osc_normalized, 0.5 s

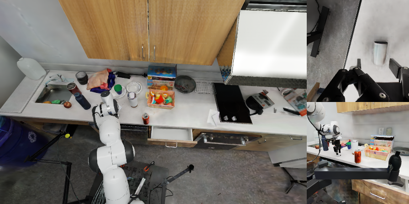R 573 408 232, 0 -2 -100, 84 54 -2, 60. Camera 188 -96 1340, 49 18 -85, 36 -93 1

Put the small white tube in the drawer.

[0.000, 0.004, 0.001, 0.000, 0.000, 0.000, -0.38]
